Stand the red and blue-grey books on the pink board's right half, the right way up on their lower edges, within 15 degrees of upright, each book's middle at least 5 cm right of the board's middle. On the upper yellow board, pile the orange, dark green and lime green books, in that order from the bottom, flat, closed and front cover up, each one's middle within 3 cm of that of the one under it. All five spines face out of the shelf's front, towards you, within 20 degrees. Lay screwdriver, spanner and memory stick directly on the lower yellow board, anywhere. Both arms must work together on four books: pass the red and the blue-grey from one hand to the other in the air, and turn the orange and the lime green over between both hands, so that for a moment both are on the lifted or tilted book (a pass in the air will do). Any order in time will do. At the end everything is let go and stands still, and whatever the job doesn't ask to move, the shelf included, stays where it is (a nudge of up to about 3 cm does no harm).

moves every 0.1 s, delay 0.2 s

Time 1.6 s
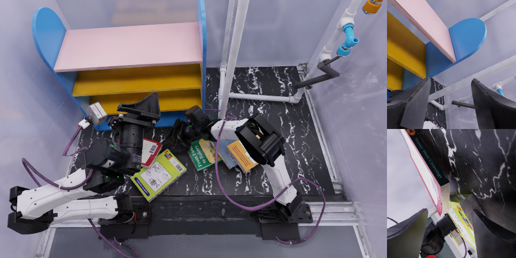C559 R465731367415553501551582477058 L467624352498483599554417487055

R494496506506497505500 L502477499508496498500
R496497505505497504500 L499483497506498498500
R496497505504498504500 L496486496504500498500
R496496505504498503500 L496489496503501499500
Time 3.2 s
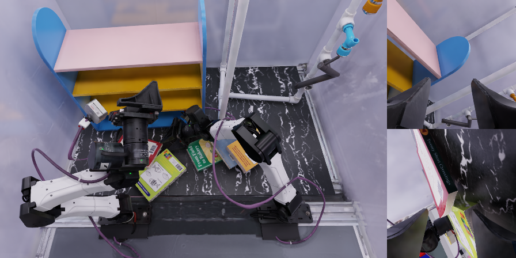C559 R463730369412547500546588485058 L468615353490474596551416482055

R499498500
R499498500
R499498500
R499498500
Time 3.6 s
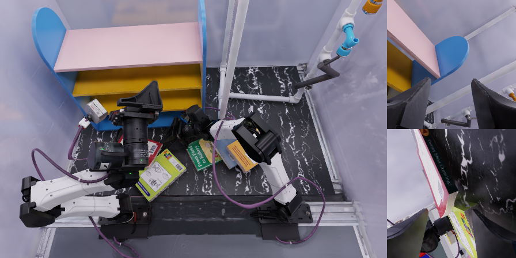C559 R463730369411546501546588486058 L468615353491473596551416482055

hold
R494502499
R489505498
R489505498
R493508497
R490512495
R485513494
R481514494
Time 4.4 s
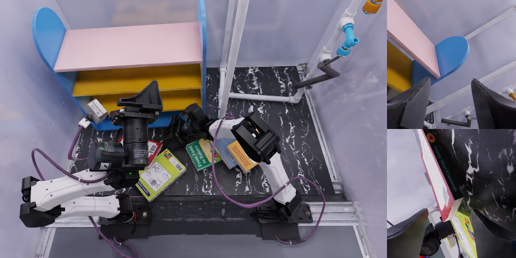C559 R462729371411546503545588487058 L468615353491473596551416482055

R481514494
R484513494
R489510496
R490509496
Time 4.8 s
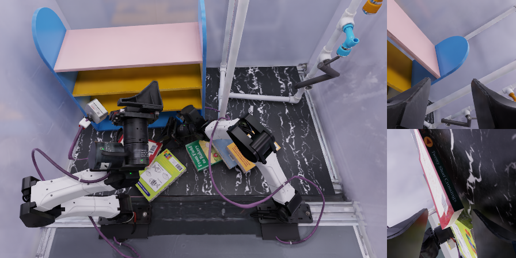C559 R457732370411546502545588487058 L468615353491473596551416482055

R490509496
R488509496
R488510494
R490510493
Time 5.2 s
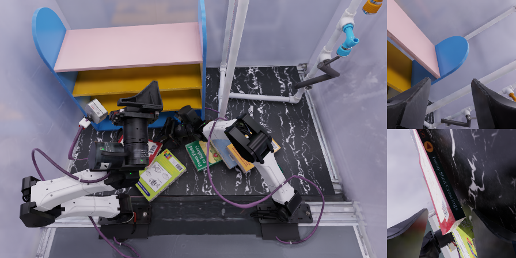C559 R455733371411546503545588487058 L468615353491473596551416482055

R493510494
R496510494
R497510494498499499460
R497510494498499498460
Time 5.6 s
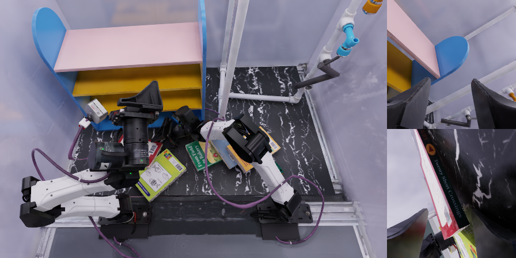C559 R452733371411545503545589487058 L468615353491473596551416482055

R498510494498499498460
R498507494498499499477
R499507493498499499479
R499507493498499499479
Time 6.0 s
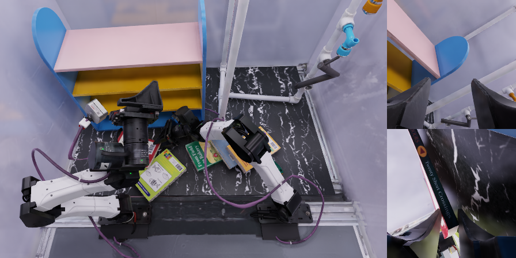C559 R452733371411545503545588487022 L468615353491473596551416482055

R500506494498499498479
R501506495
R502506496
R502505496
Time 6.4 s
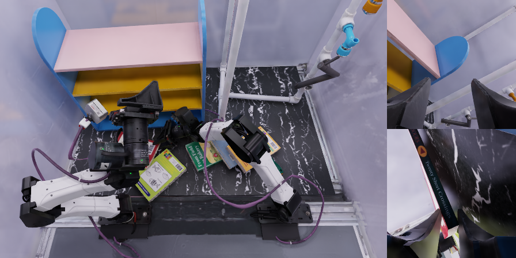C559 R451734371411545502544589486022 L468615353491473596551416482055

R502505496
R502505496
R502505496
R502505496
R502505497
R502505497
R502505497
R502505497
R502505497
R502504497
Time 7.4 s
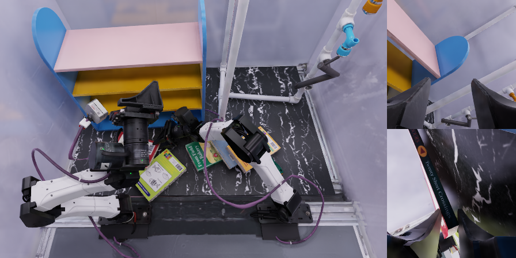C559 R451734371411545502544588486022 L469615353491473596551416482055

R502504497
R501504497
R501504497
R502504498
R503490498497500507490
R504475497495500515490
R505462497493500522490
R506448498491499528490
R508436495487501530480
R510427493485503532482
R519418478487511529484
